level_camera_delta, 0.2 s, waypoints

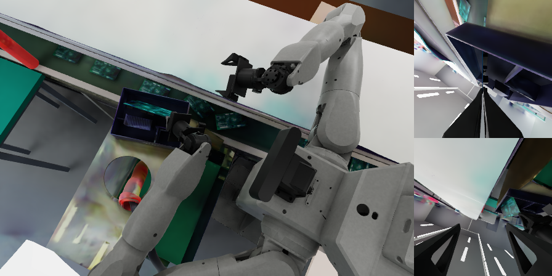R 49 658 389, -67 62 40, -23 33 -91, 89. L -139 765 285, -54 58 61, -27 57 -78, 2. Camera 1275, 0 96 27, 100 0 0

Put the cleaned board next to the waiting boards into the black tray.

R501503499 L500501500499500500498
